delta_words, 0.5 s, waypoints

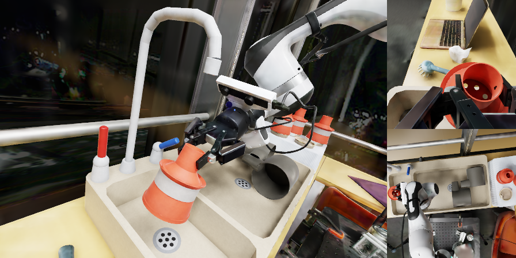R 38 179 334, -61 40 -68, -75 -3 66, 46. Camera 428, 8 34 94, 97 -23 0

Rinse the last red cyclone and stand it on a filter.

R right 11 up 4 near 3 tipaway 23 ccw 11 tipleft 37 close 41
